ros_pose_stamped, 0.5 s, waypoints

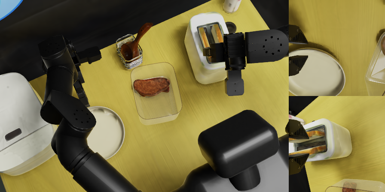R 391 -204 239, 40 -21 -89, 37 93 -5, 32. L 483 252 66, -42 4 -91, -90 8 42, 26. Camera 27 241 1360, 28 -14 -95, -45 -89 0
right_pose: {position: {x: 0.3908, y: -0.2041, z: 0.2394}, orientation: {x: 0.178, y: 0.957, z: -0.067, w: 0.220}}
right_gripper: {position: 0.0324}
left_pose: {position: {x: 0.4827, y: 0.2518, z: 0.0662}, orientation: {x: 0.660, y: -0.719, z: -0.162, w: 0.145}}
left_gripper: {position: 0.0262}

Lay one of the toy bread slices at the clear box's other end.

right_pose: {position: {x: 0.3858, y: -0.1821, z: 0.2227}, orientation: {x: 0.070, y: 0.936, z: -0.153, w: 0.308}}
right_gripper: {position: 0.0307}
